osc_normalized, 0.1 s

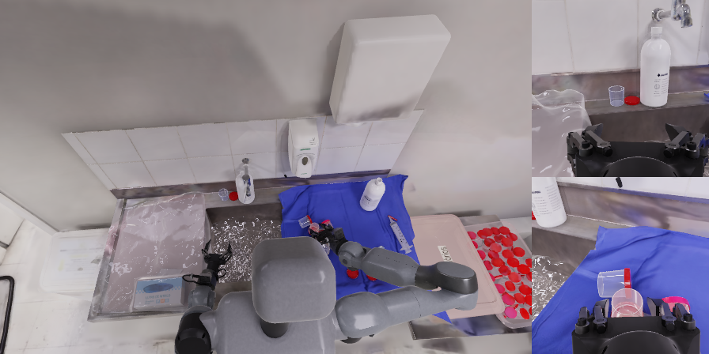R 465 -237 400, 70 29 -65, 39 -92 0, 57. L 407 210 453, 94 -16 -29, -17 -99 0, 89. Camera -118 7 1710, 56 -2 -83, -7 -100 -2

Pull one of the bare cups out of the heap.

[0.004, 0.004, -0.004, 0.000, 0.000, 0.000, -0.13, 0.000, 0.000, 0.000, 0.000, 0.000, 0.000, -1.00]
